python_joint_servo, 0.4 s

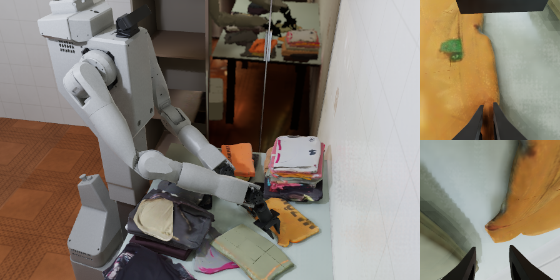R joints -44 -14 47 40 81 16 41, 806 -187 47, 50 -3 -87, 59 74 31, 32. L joints 19 3 -36 -64 -10 33 4, 673 -59 23, 68 -25 -69, -60 -73 -33, 9. Camera 962 -1461 1389, -27 78 -56, 94 33 0
right.servo_j([-0.761, -0.252, 0.819, 0.698, 1.409, 0.283, 0.712])
right.gripper.move(0.032)
left.servo_j([0.326, 0.058, -0.626, -1.116, -0.167, 0.577, 0.073])
left.gripper.move(0.009)

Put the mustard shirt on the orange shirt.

right.servo_j([-0.784, -0.185, 0.840, 0.577, 1.430, 0.259, 0.649])
right.gripper.move(0.034)
left.gripper.move(0.000)
